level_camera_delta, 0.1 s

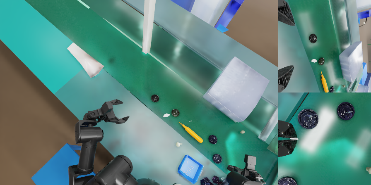R 600 1176 -84, 5 96 26, 98 -1 -18, 2. L -77 997 257, 74 58 34, 42 -1 -91, 92. Camera 1206, 0 94 35, 100 0 0

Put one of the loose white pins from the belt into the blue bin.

R477477527503479496498
